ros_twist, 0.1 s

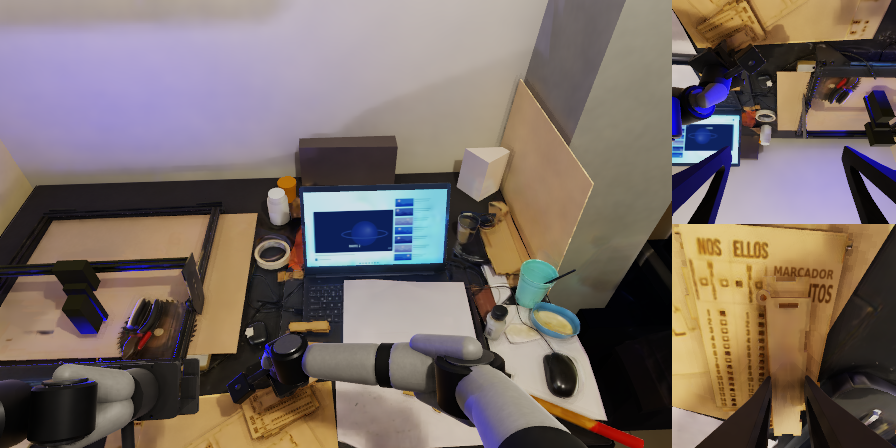R 405 110 34, 1 0 -100, 88 47 1, 25. L 279 253 332, 54 1 -84, -2 100 0, 89. Camera -14 6 926, 71 -1 -70, -3 -100 -2

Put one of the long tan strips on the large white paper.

right_twist: {linear: {x: 0.007, y: -0.006, z: 0.075}, angular: {x: 0.00, y: 0.00, z: 0.00}}
right_gripper: {position: 0.000}
left_twist: {linear: {x: 0.000, y: 0.000, z: 0.000}, angular: {x: 0.00, y: 0.00, z: 0.00}}
left_gripper: {position: 0.089}
